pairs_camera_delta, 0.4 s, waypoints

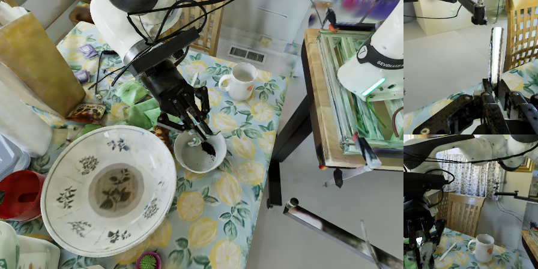R 6 -1 460, 61 79 1, -75 58 -30, 15. Camera 621, 1 -45 -89

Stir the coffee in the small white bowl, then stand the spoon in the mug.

position x=+0 y=+11 z=+23 rotation rx=-0.2 ry=+0.4 rz=+0.2 grip=-15
